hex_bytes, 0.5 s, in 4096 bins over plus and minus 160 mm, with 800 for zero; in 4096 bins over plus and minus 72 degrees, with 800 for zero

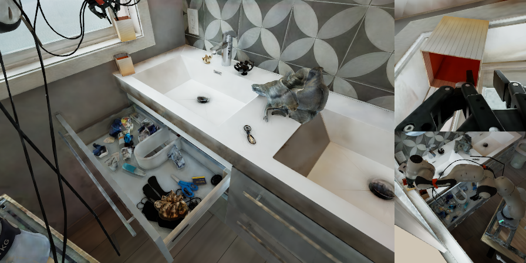R -393 214 986, 0 88 47, -85 24 -46, 27. Camera 434, -3 69 73, 100 5 0

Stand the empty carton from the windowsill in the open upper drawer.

7FF7FE835800800800A97
